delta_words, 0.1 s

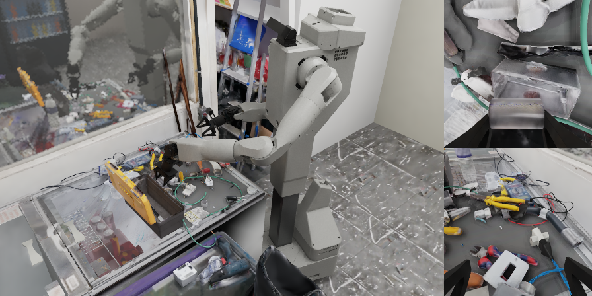R -118 1159 1869, -88 34 -33, -35 0 94, 89. L -301 1232 1512, -35 94 4, 75 31 -58, 47. Camera 1307, 0 56 83, 100 0 0

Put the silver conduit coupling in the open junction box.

R down 2 away 1 close 1 L left 1 tipnear 1 close 7
